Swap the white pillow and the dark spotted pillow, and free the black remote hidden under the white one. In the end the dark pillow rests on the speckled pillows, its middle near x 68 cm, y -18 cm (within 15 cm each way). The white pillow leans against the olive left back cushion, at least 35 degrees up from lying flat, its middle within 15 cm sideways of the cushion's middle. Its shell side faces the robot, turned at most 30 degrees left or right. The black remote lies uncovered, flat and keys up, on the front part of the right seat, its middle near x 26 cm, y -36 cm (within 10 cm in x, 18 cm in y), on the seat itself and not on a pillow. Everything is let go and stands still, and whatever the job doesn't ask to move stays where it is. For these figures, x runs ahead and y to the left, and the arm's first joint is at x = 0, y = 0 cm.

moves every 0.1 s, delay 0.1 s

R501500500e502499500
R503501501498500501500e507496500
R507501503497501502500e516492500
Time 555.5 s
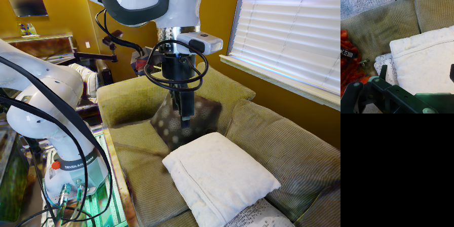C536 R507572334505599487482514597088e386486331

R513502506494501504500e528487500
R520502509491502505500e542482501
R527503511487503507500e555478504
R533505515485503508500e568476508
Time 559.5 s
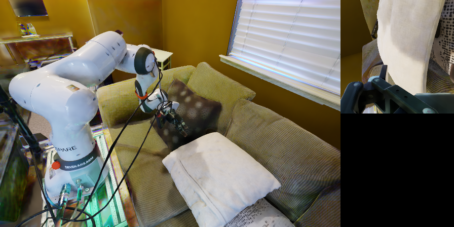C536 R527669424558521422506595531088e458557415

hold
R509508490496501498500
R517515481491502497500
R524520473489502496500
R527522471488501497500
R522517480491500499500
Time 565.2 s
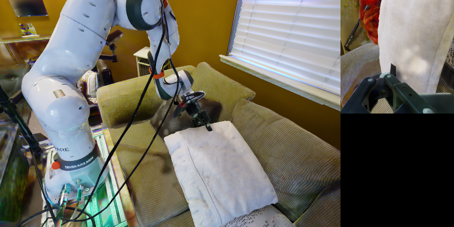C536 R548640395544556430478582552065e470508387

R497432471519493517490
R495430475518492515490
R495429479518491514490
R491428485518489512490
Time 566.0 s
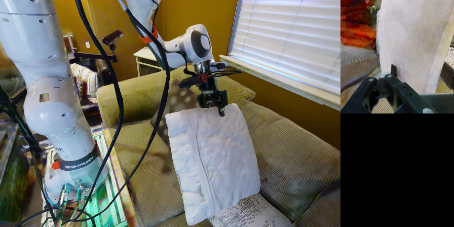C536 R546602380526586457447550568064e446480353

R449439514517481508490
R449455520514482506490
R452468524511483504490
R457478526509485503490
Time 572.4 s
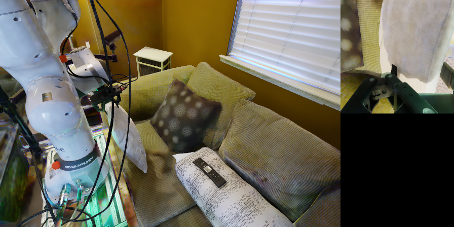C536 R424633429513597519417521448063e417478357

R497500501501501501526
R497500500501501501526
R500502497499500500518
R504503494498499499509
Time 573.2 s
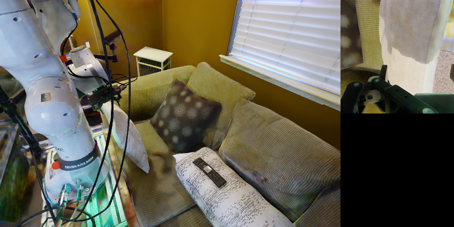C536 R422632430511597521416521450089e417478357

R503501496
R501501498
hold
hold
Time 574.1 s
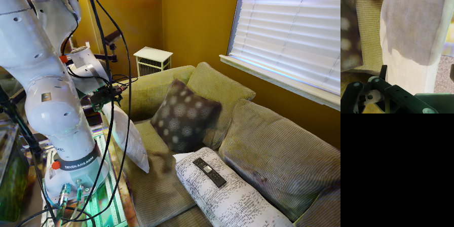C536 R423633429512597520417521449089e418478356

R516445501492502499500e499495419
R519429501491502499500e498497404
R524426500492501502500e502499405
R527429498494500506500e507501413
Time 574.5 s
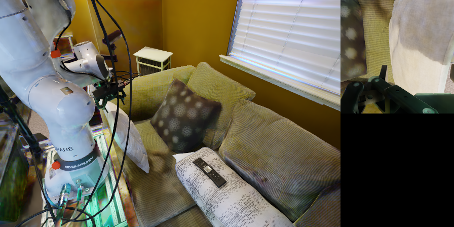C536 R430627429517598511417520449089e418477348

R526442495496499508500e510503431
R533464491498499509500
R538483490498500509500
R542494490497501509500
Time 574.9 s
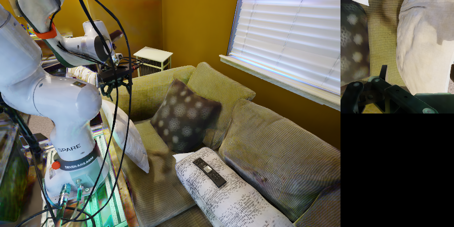C536 R440612427512599506416513447089e420477331

R530498494498501507500
R533499495498501507500
R536501495498501507500
R543503493497501508500
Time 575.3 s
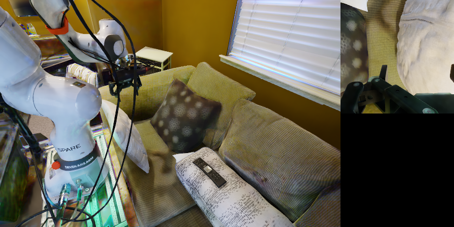C536 R450611424506600503416506446089e423477330

R535503496498502506500
R536506495499502505500
R537508493499501503500
R542511489
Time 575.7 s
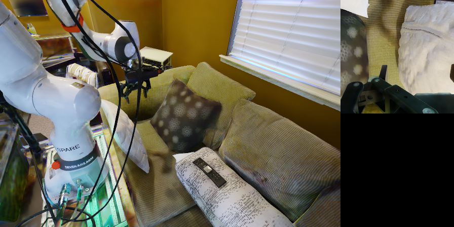C536 R461612421501600501416501446089e425476332

R534508493
R537510492
R539513491
R545516487
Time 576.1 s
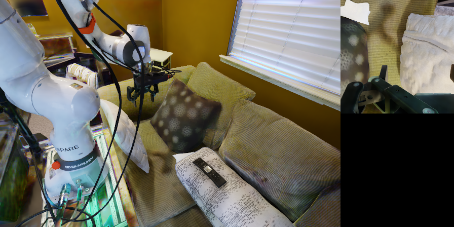C536 R470615416498600499416498446089e428476336

R537513490
R539514489
R541515488
R546517486
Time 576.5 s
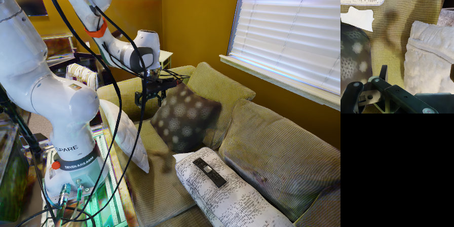C536 R479619412498600500416498447089e431476340

R539514489
R540515488
R541516488
R545518485502500499500
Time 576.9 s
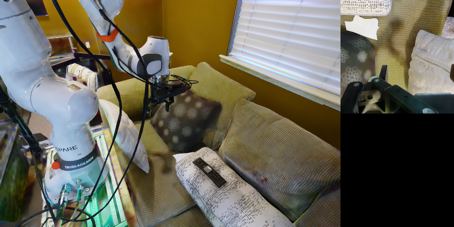C536 R489624407498600499416498446089e435477345

R537514489
R539515488
R541516488
R547518485
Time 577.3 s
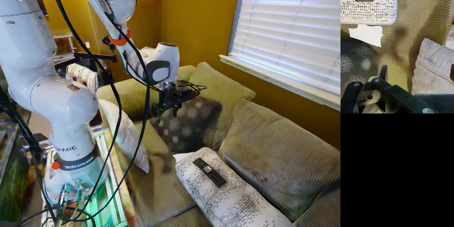C536 R498628402498600500417498445089e439478351

R539515488
R541516486
R543517485
R547519483
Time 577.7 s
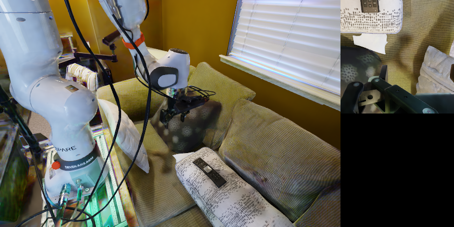C536 R507632398497600500417498445089e444480358

R539515486
R540516486
R542517487
R546519485
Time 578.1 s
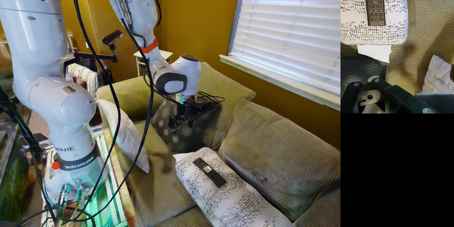C536 R517637393497600500416498445089e449483364

R539516488
R539518487
R541519487500501499500
R545521485
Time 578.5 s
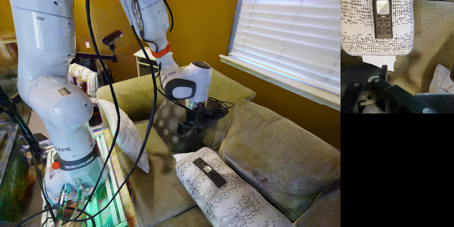C536 R526641388498600500417498445089e456488368

R537517488
R535523488
R533528489
R535532488
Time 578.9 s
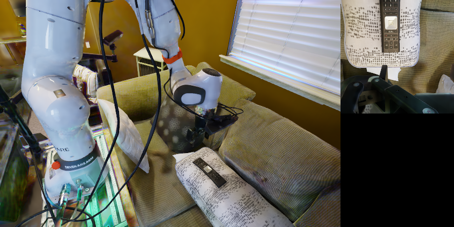C536 R536646383498600499417498445089e464493371

R535538486
R534542487
R530542489
R524533493502501498500
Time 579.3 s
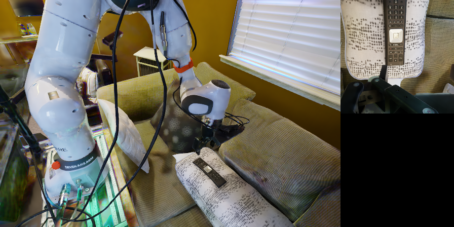C536 R543656379497600499417496445089e473500373

R521529495502501498500
R519524497502501497500
R518520497502502497500
R516518497502502497500
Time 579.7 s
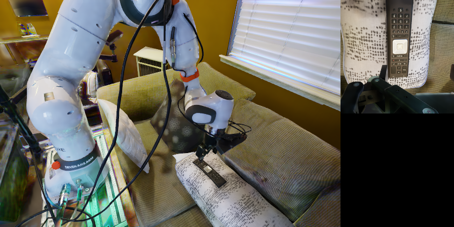C536 R546664376496600499417496444089e480507373

R515516497502502498500
R514513498502502498500
R513512498502502498500
R512511498502502497500
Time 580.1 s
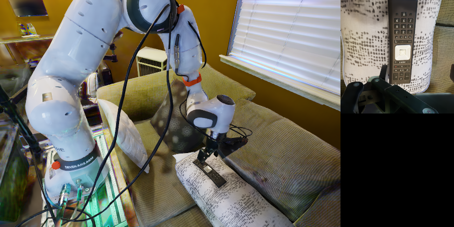C536 R548669376496600499417496444089e483511373

R512511498502502497500
R511510498502502497500
R510507498502502498500
R509504499502502498500
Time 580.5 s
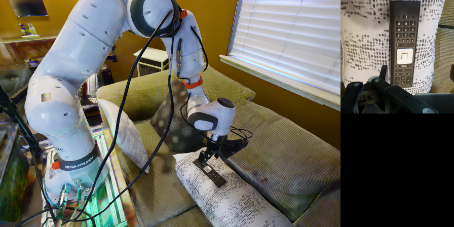C536 R549671375497600499417496444089e485513373

R509502499502502498500
R508501500502502498500
R507501500502502498500
R506501499502502498500
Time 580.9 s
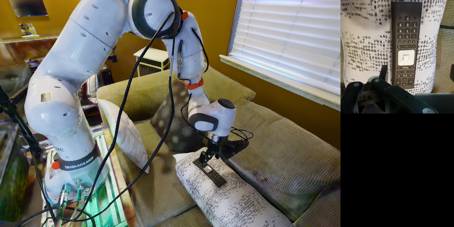C536 R550672375497600499417497444089e485514373

R504501499
R502501499
hold
hold
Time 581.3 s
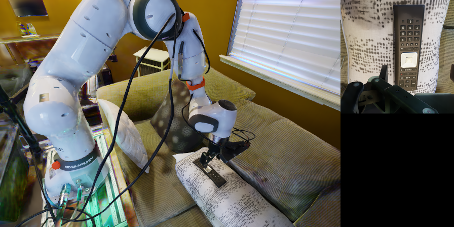C536 R552672374498600501416499445089e486514372

hold
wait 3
R499513504
R499527508499500499500
R499538510
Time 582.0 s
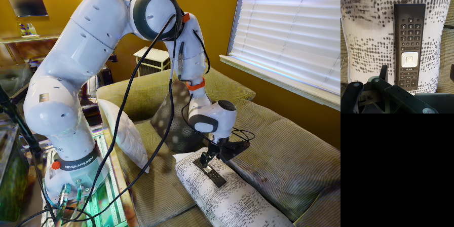C536 R552673375499600501416500445089e487516372

R500543509
R502536506
R504530503
R505524502
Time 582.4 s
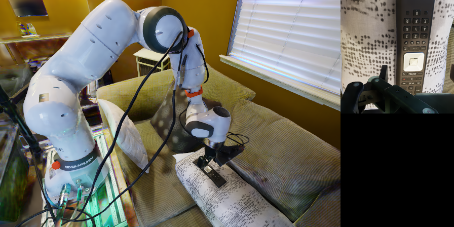C536 R550684378499600500417499444089e490523375

R505519502
R504513501
R503511501
R503510501
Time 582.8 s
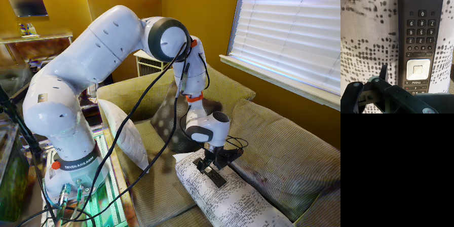C536 R551689378499600500417499444089e492528375

R502510501
R502510501
R501511501
R501511501
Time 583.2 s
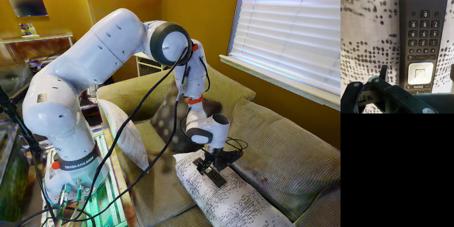C536 R551692378499600500417499445089e493531375

R501508501500501500460
R502505501500501500460
R502502501500501500460
R502500501500501500460
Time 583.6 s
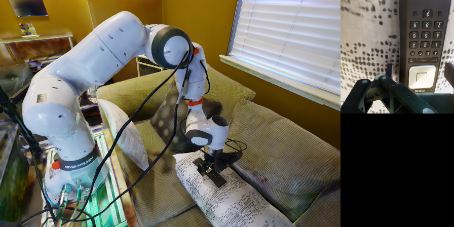C536 R551694378499600500417499445071e494533375

R501500500500501500460
R500500500500501500460
R500500500500501500460
R500500500500501500460
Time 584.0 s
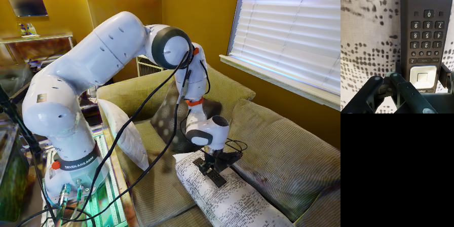C536 R551694378500600500417500445053e494533375

R500500500500501500460
hold
hold
hold
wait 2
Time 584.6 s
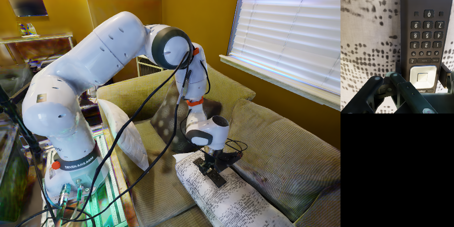C536 R551694378500600500416500445053e494533375

hold
hold
hold
R499483497
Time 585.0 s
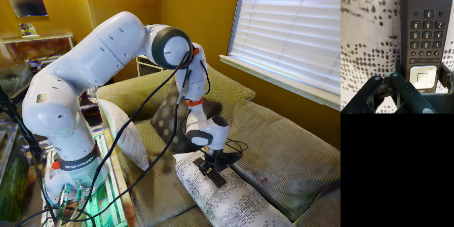C536 R551694378500600500416500446053e494533375

R498467493
R496452486
R491441478
R484447466500503501490
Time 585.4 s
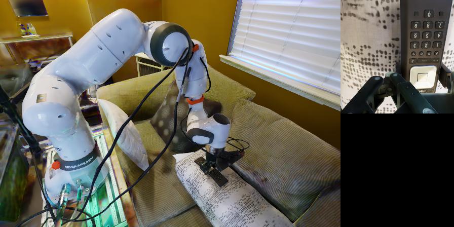C536 R553690377501600500416501446053e493529373

R477458458500506502490
R473469452500508503490
R472479450500509502490
R474484450500509501490
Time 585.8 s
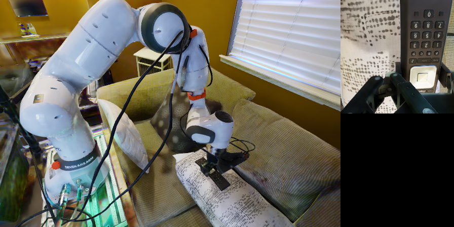C536 R550681366501600499412500452053e492520367

R475487452501508501490
R481488469501505501490
R482487471502505500490
R483487469502505500490e496483474
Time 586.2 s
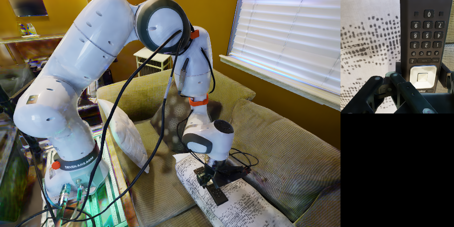C536 R545680351500600498408499461053e493517359

R481487463502507500490
R483487471501504500490
R483487468501504500490
R483487467501505500490
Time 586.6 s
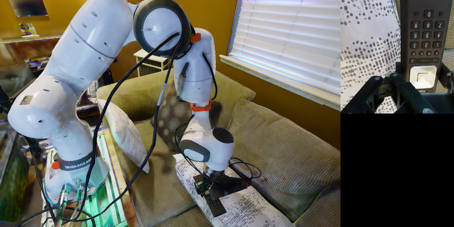C536 R542680341500600499405499469053e493516352

R481488462501506500490
R484488471502504500490e493486475
R484488469502505500490e493486472
R483488467502505499490
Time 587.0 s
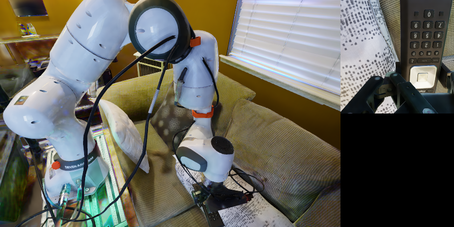C536 R539680330499600499403499477053e494516345

R482488461501506500490
R484489470501503500490
R485493469501503500490
R485497469501504500490
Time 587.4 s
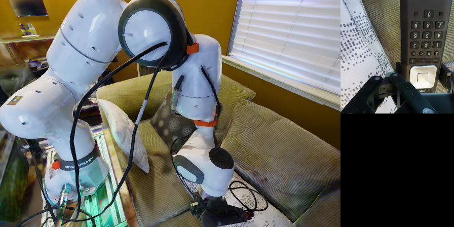C536 R535680319500600499401500485053e494515337

R484501463501505500490
R484510460500505500490
R485519460500504500490
R487526462500503500490
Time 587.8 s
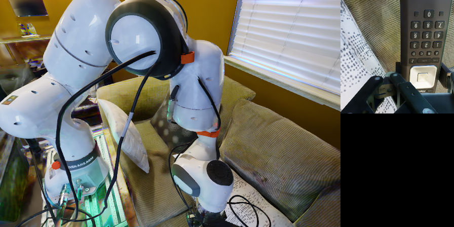C536 R532682308500600500400500493053e493516329

R491533465
R494537466500501500490
R496539467500501500490
R498530477
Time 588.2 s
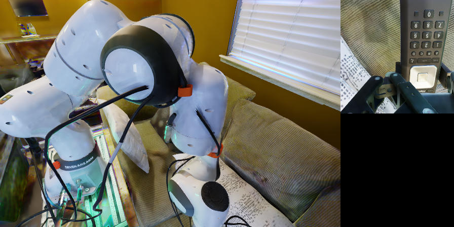C536 R528690297500600500400500499053e495523319

R499530477500500500490e503529476
R499531475500500500490
R497534471500502500490
R497527476
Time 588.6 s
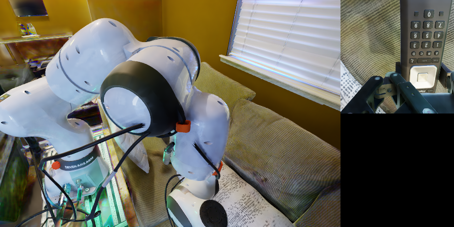C536 R527699290499600500400499501053e496532312

R498531479
R499535481500501500490
R500535483500501500490
R500538487
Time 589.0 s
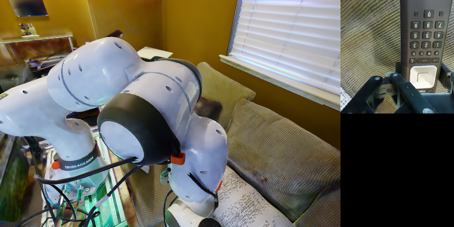C536 R526707284499600500400499504053e496541307

R500538491
R501535495
R502526496
R502522497
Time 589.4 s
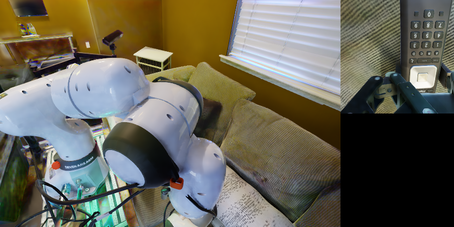C536 R525717282499600500400499506053e496550304

R502517497
R501515497
R500513497
R499512497
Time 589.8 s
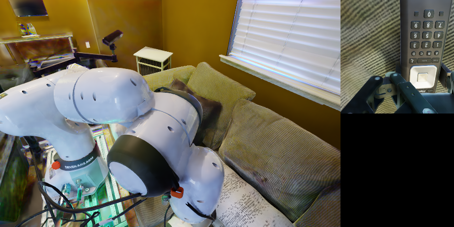C536 R526723282500600500400500506053e497556304

R499511497
R499511497
R499510497
R499507497500498500536
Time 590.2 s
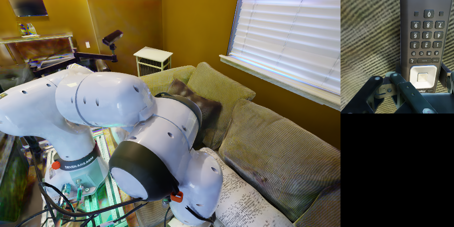C536 R526726282500600500400500505053e497559304

R499504497500499500536
R499502497500499500536
R498501497500499500527
R497501498500498500518
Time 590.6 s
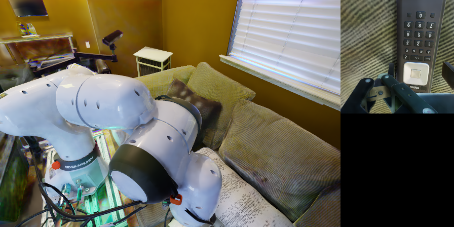C536 R526727281500600500400500506075e496560304

R497502499500498500509
R498501500
R498501500
hold
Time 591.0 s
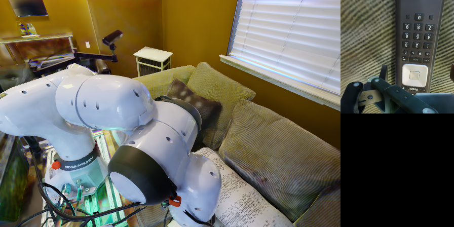C536 R526727281500600500400500505089e496560303

hold
hold
hold
hold
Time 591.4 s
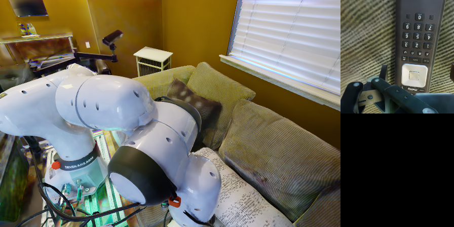C536 R526727281500600500400500504089e496560303

hold
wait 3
R500480502
R501460504
R501441509
